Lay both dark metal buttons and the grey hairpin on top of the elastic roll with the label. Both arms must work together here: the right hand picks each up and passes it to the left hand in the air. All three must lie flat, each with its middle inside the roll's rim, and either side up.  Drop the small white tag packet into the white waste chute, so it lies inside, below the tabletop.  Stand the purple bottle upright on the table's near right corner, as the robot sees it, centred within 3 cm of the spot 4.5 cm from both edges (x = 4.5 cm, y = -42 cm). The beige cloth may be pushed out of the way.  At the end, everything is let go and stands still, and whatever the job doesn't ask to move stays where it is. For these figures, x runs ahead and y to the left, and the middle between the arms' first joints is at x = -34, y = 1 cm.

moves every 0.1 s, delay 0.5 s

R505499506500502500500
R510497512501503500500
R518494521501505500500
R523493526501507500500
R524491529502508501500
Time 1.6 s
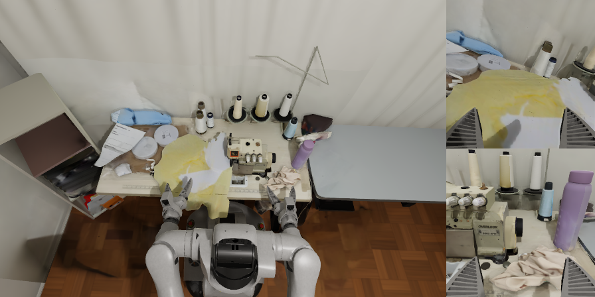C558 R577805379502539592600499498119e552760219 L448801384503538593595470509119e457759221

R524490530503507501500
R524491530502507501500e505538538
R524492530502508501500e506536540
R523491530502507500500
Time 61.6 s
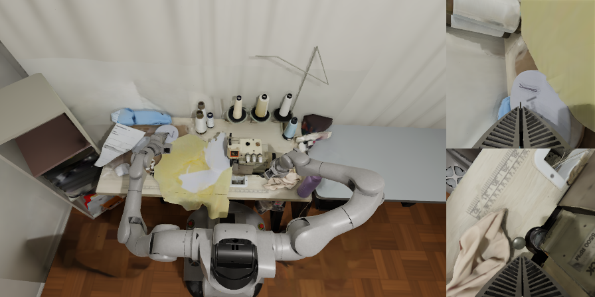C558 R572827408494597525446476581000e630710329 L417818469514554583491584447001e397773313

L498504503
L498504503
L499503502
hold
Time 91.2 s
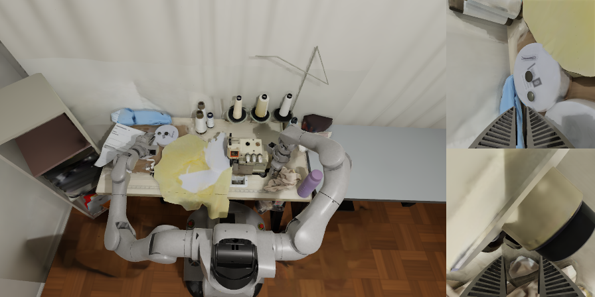C558 R579833412501600500579500561048e608703355 L401809460514554583490584447012e390765304

R503502500
R502502500
R502502499
R502502499
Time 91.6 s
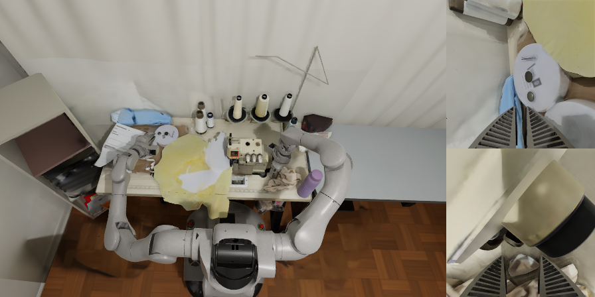C558 R579833412500600500579500561048e609703354 L401809460514554583490584446012e390765304

R503502500
R502502499
R502502499
R502502500
R502502499
R502502499
R502502499
R502502499
R502502500
R503500500
R502499499
R502499499
R502500499
R503500499500500500495
R503500500500500500495
R502500500500500500495
R501500500500500500495
R501500500500500500495
R501500500500500500495
R501500500500500500495
R500500500500500500495
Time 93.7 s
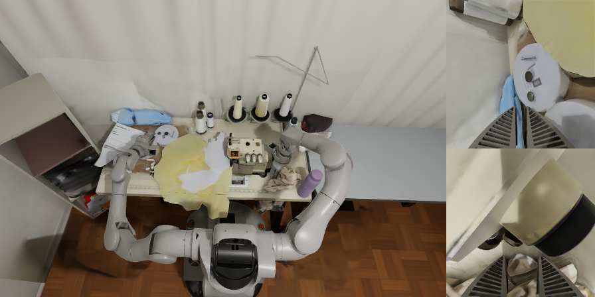C558 R580833411500600500579500561045e609703354 L401808460514554583490584446012e390765304

R500500500500500500508
hold
hold
hold
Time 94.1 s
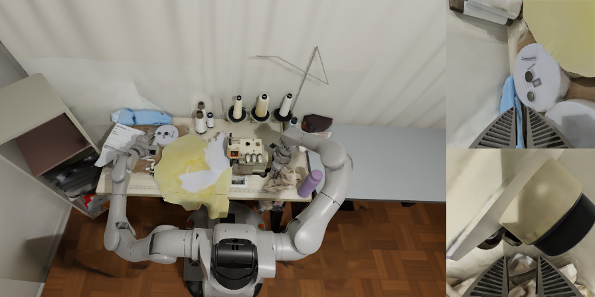C558 R580833411500600500579500561041e609703354 L401808460514554583490584446012e390765304

hold
hold
hold
hold
